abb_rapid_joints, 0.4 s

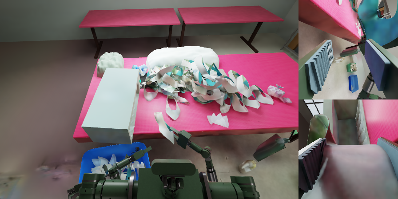R joints 100 -82 -100 -116 59 50 56, 429 -75 139, 64 76 -6, -8 -1 -100, 59. L joints 79 56 -26 -142 8 45 -102, 293 100 111, 57 -78 -25, -14 -39 91, 39. Camera -101 76 1132, 65 2 -76, 2 -100 -1
T_ROB_R: MoveAbsJ [100.5,-82.4,-100.2,-116.5,58.9,50.2,55.9], vmax, fine, tool0;
T_ROB_R: g_MoveTo 58.6;
T_ROB_L: MoveAbsJ [79.0,56.5,-25.6,-142.3,8.0,44.5,-101.9], vmax, fine, tool0;
T_ROB_L: g_MoveTo 39.4;

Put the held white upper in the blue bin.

T_ROB_R: MoveAbsJ [100.5,-82.3,-100.3,-116.2,58.8,50.1,55.6], vmax, fine, tool0;
T_ROB_R: g_MoveTo 18.6;
T_ROB_L: MoveAbsJ [57.0,60.9,-26.4,-140.3,-14.1,45.3,-105.8], vmax, fine, tool0;
T_ROB_L: g_MoveTo 39.8;
